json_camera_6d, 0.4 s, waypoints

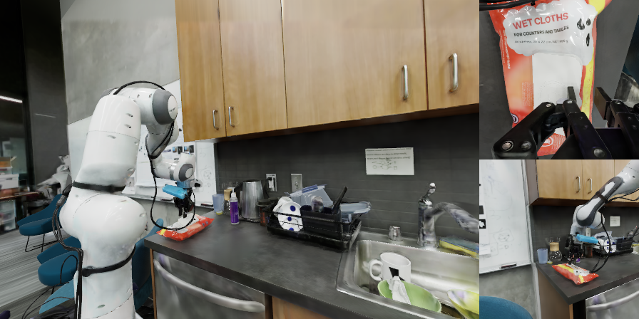R -310 301 1039, -13 98 18, -87 -20 45, 31. Camera 524, -6 -100 -2
{"arm": {"position": [-0.310, 0.301, 1.039], "rotation": [-0.470, 0.094, -0.878, -0.872, -0.200, 0.446], "gripper": 0.031}}

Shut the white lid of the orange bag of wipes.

{"arm": {"position": [-0.309, 0.314, 1.054], "rotation": [-0.483, 0.109, -0.869, -0.870, -0.167, 0.463], "gripper": 0.030}}
